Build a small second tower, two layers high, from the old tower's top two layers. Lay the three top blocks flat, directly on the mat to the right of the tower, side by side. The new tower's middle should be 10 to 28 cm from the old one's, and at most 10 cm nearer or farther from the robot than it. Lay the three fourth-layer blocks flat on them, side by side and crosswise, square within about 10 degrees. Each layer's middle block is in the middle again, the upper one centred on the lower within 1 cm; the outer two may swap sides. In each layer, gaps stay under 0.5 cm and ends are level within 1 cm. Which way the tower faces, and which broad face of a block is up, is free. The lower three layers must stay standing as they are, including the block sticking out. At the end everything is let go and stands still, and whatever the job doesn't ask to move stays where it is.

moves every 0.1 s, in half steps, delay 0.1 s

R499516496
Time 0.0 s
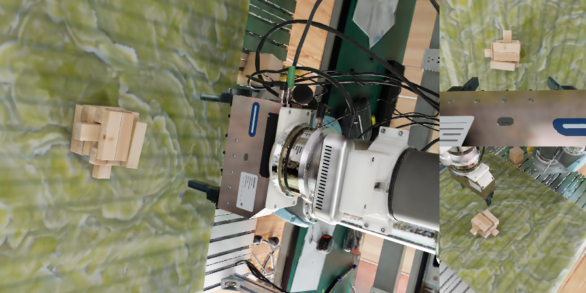C644 R626607196503600497474498403111

R498560484502506500500
R501610466504512503500
R511642451505518505500
R517634450505516505500
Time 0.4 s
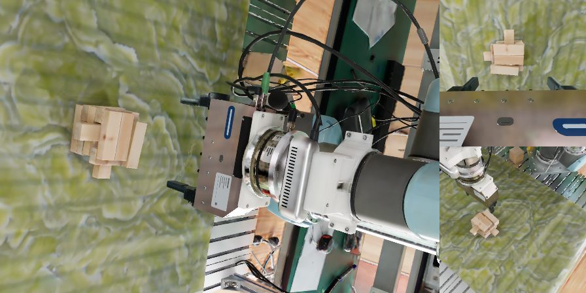C644 R626620192502600498470499405111

R517596462504512503500
R508544483
R503508496
hold
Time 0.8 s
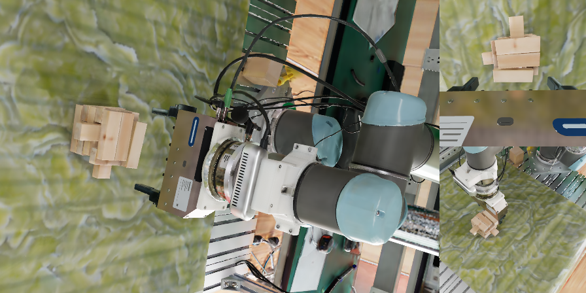C644 R628636186501600499463500407111

hold
hold
R500510502502500500482
R502522502500500500482
R502522500500500500489
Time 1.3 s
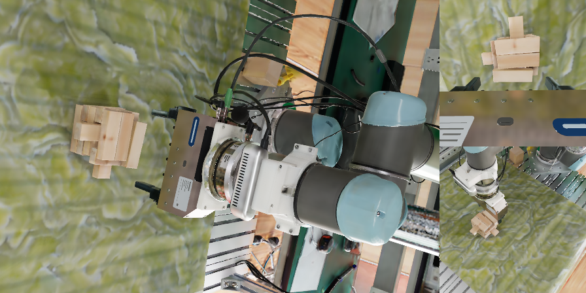C644 R628637187500600500463500407099

R502526500
R500528500
R500528500
R500522500
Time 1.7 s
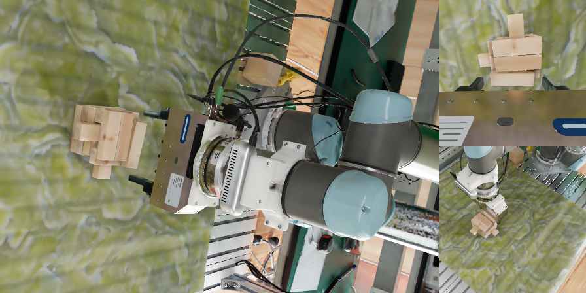C644 R629641187500600500464500407094

R500522500
R500518500
R500510500
R500502500500500500469
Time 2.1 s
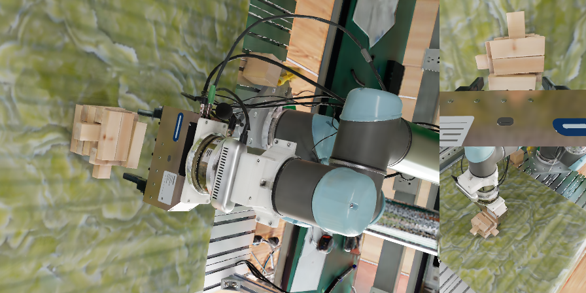C644 R629644187500600500464500407094

R500502500500500500469
R500502500500500500480
R500502500500500500489
R500502500500500500489
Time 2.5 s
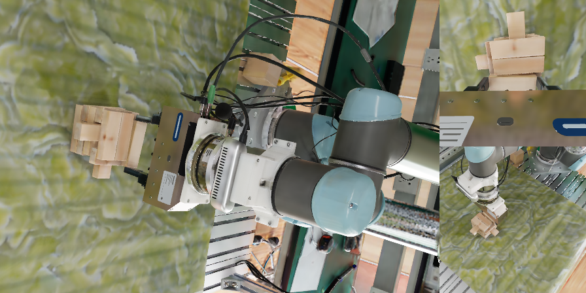C644 R629644187500600500464500407074

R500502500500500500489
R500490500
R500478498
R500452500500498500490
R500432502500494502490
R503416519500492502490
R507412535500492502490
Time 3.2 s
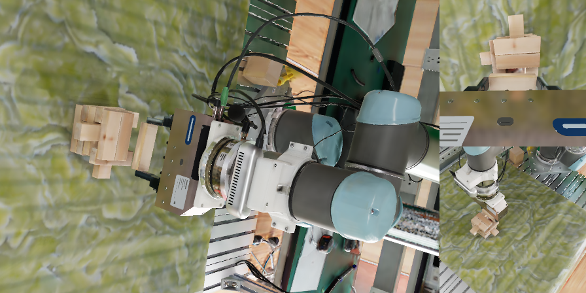C644 R629636187501600500466500406074

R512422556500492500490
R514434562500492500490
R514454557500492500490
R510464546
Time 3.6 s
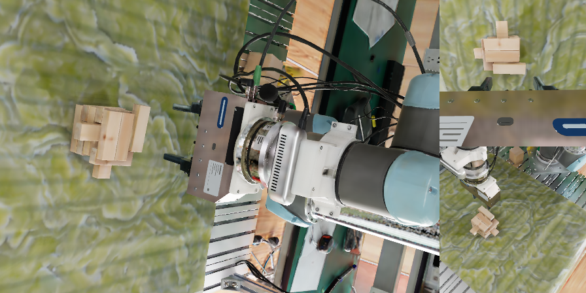C644 R631624196501600500470500405064

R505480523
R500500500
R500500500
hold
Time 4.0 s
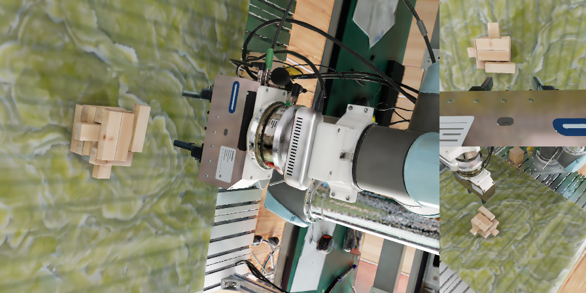C644 R632621200501600500472500404063

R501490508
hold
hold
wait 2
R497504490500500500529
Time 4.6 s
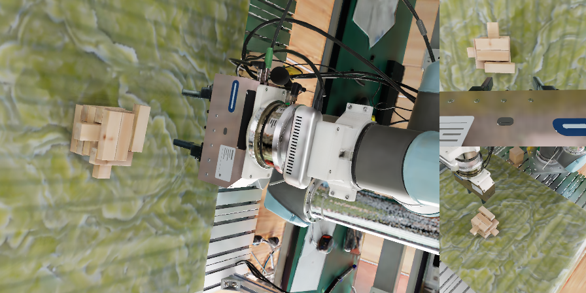C644 R632621201501600500472500404063

R497512479500502500529
R497516477500502500519
R498522482
R498526484
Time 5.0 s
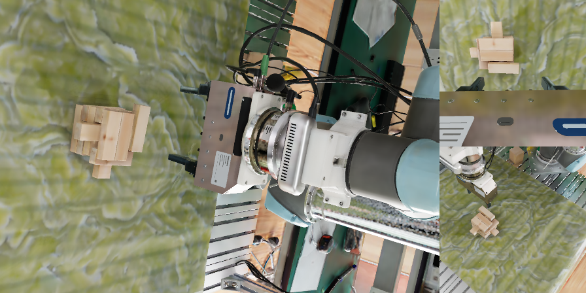C644 R632623198501600500471500404092

R498528484500502500500
R500530486
R500530488
R500530488500502500500
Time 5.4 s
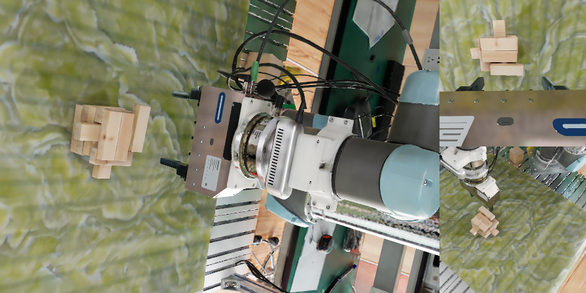C644 R632627196500600500470500405092

R497532490
R499534490
R499532492500502500500
R499532492
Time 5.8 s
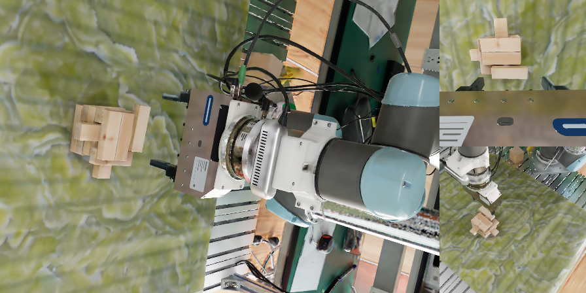C644 R631632194500600500469500405092

R499534494
R499534492
R501532494
R501534494
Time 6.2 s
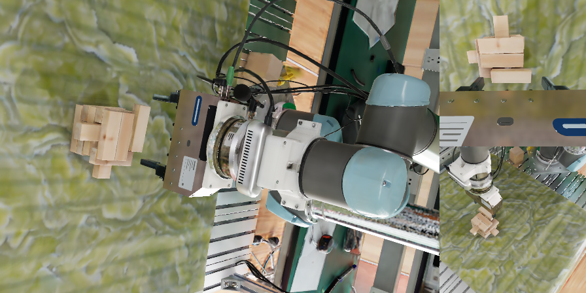C644 R631637193500600500468500405092

R501534496
R501530496
R500526498
R500518498
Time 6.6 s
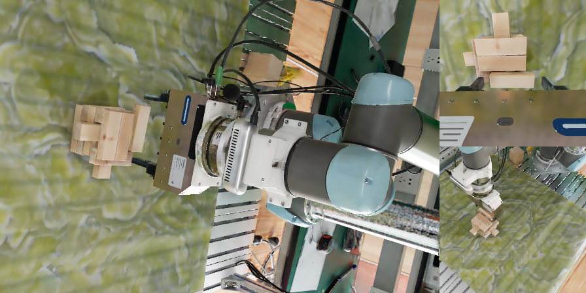C644 R631642193500600500468500405092

R500510498
R500504498500500498470
R500504498500500500470
R500504498500500500481
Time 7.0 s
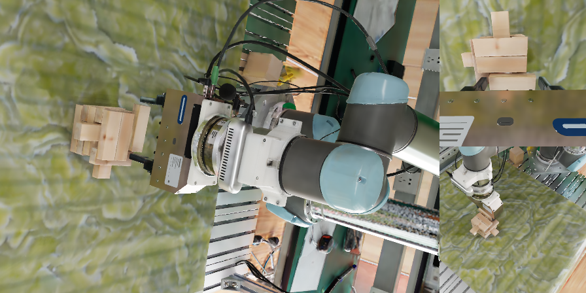C644 R631643193500600500468500405078

R500502500500500500489
R500502500500500500489
R502502500500500500489
R502490500
R502478500
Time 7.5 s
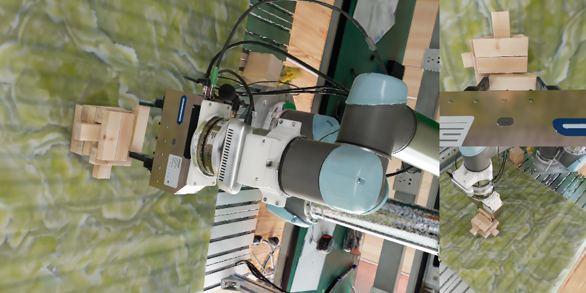C644 R631644193500600500468500405074

R504458517500498498490
R506444533500496500490
R510440556
R515444567502496500490
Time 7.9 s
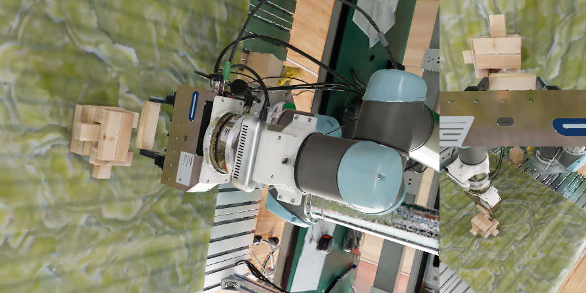C644 R632637196500600500470500405074

R512456560500496500490
R509466550
R504482527
R501492510
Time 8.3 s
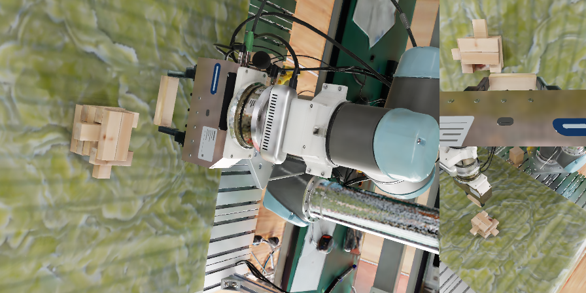C644 R634629206500600500472500404074

hold
hold
R501530522
R506594572
R521652614
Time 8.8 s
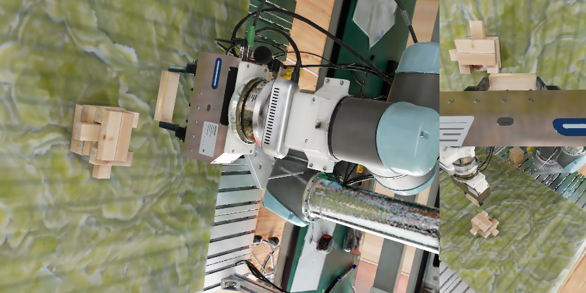C644 R634632209500600500472500404074

R528644605
R521578555
R506522515
hold
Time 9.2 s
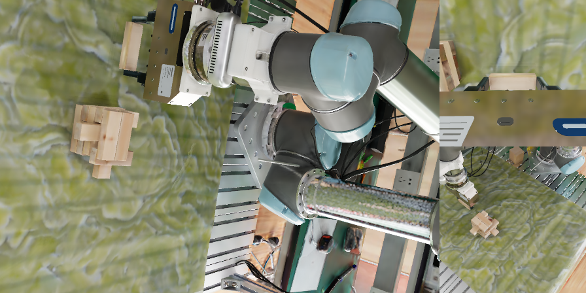C644 R638652224500600500472500404074

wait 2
R500512500
R500524500
R500524500
R500522500
R500520500
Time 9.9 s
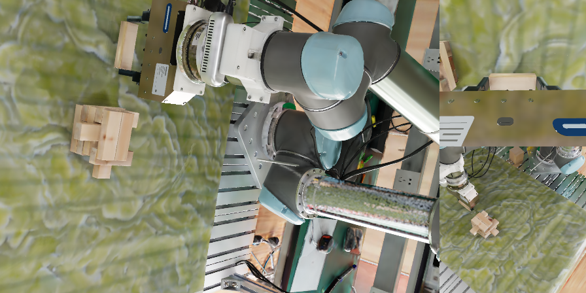C644 R638655224500600500472500404074

R500522500
R500514500
R500508500
hold
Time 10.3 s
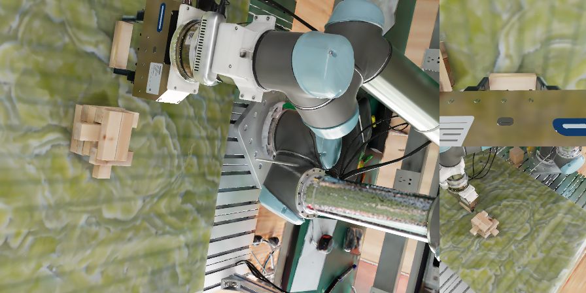C644 R638658224500600500472500404074

R500502500500498500517
R500502500500498500517
R500500500500498500513
R500498500
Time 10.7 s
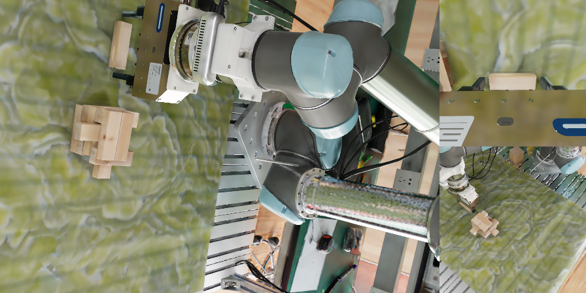C644 R638658224500600500472500404089

R500482500
R500466500
R495430491
R490408484502502502500
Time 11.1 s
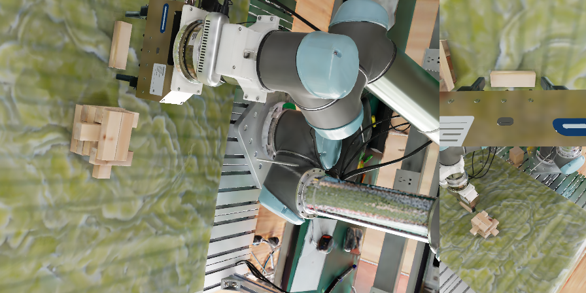C644 R638655224501600499472500404090

R478400457
R469410435
R459422416500502500500
R459428416
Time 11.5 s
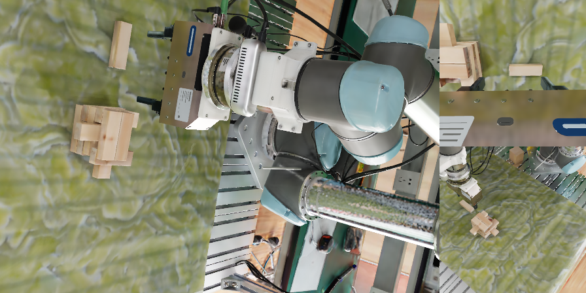C644 R634640215500600500471500404090

R465444429
R473454444
R486474472
R493486489
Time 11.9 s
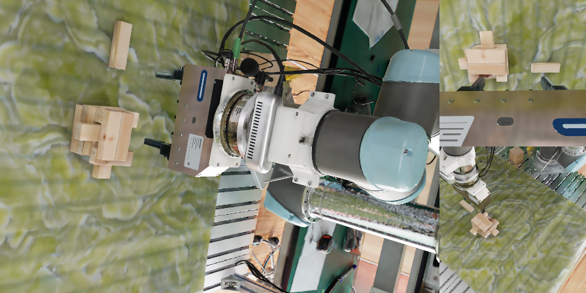C644 R628631203500600499470499405090

R502496502
R501496504
R501496504
R502496502
R500496502
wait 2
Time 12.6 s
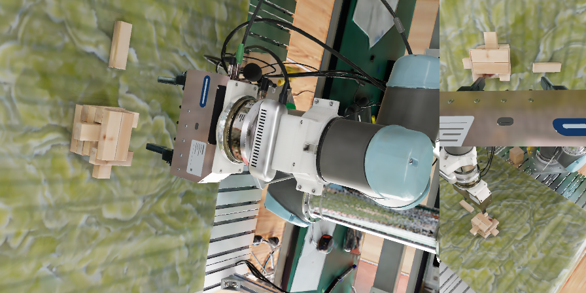C644 R628629202500600500470500404090

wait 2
R495502489
R491506479
R487506474
R487512476
R489518476
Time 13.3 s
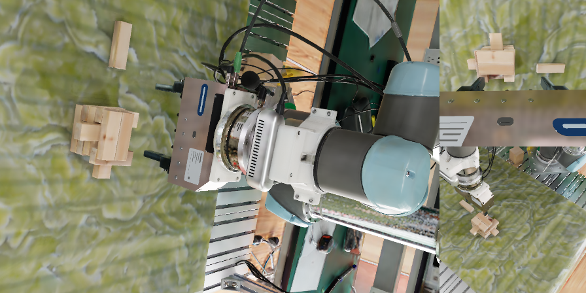C644 R626630199500600500470500404090

R489518476
R491522479
R491524479
R493526481
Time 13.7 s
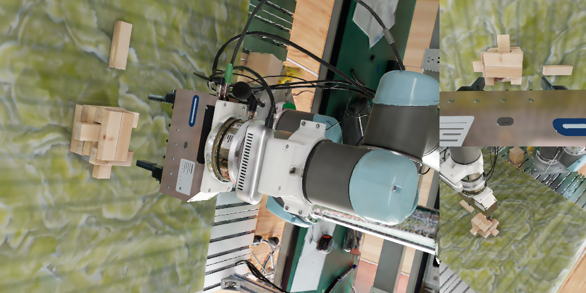C644 R624632195500600500470500404090

R494528483
R496530487
R496530487
R497532490
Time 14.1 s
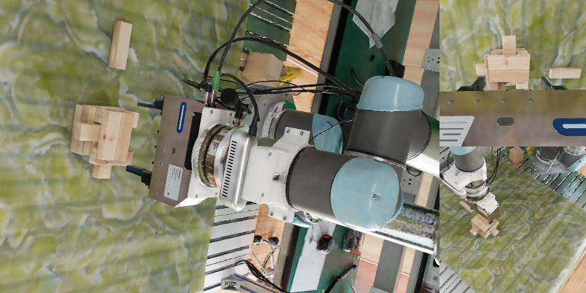C644 R623637193500600500470500404090

R497534492
R499532496
R501528496
R500526498
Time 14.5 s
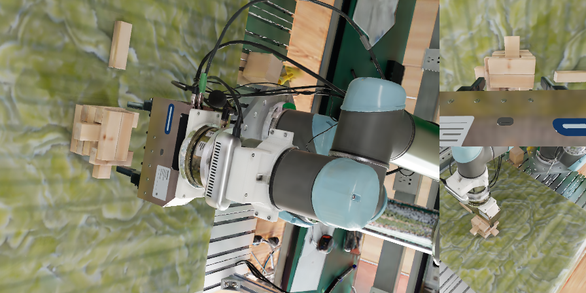C644 R622642192500600500470500404090

R500520498
R500510498
R502504498500502500473
R502504498500502500473
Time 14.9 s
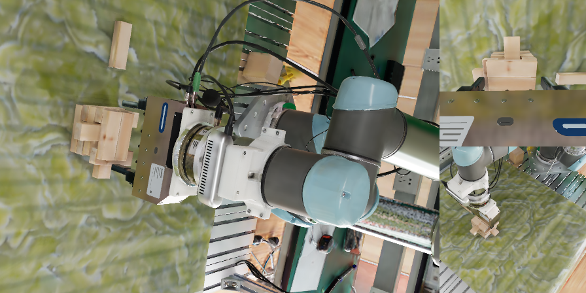C644 R622644192500600500470500405085

R500502498500502500483
R500502498500500500489
R500502498500500500489
R500502498500500500489
R500486498
R500472498
R503440508
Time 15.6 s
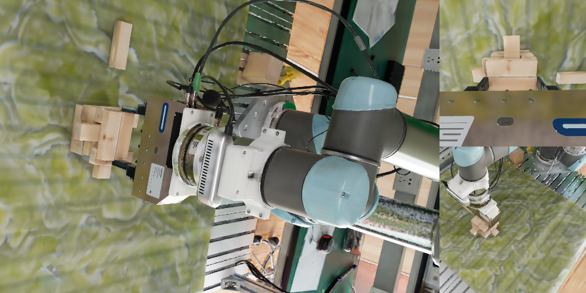C644 R623643192500600500470500405074

R503420519500498500490
R512416548
R517426569500496500490
R518446571
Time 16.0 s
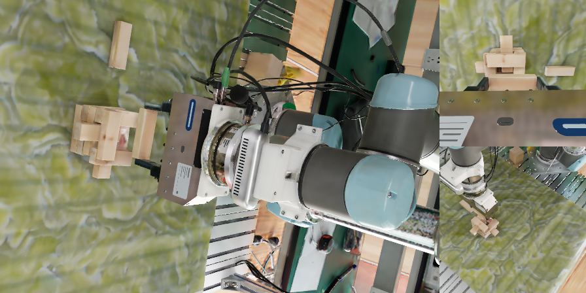C644 R624631197500600500471500404074

R514458557
R508478527
R502488512
hold
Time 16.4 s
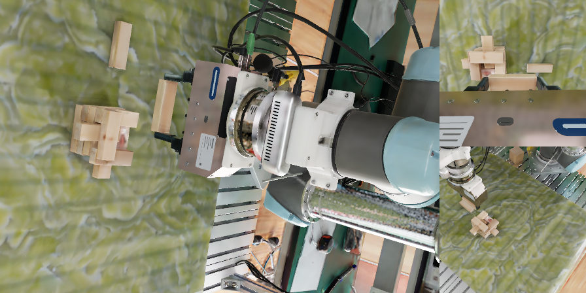C644 R627624206500600500472500404074

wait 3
R498536526
R506616586
R524690635
R536682622
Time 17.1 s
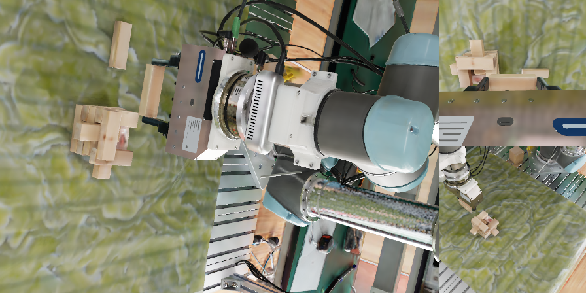C644 R627635214500600500472500404074

R526600562
R508530515
R500504500
hold
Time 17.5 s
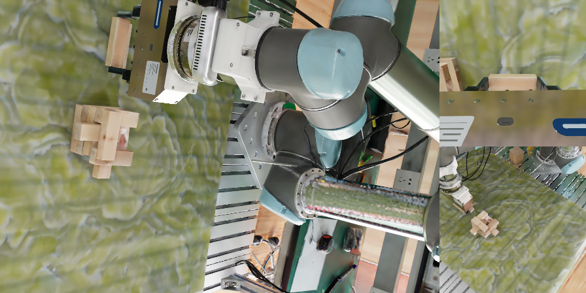C644 R631653226500600500471500404074

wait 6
R500512500
R500524500
R500524498
R502522498
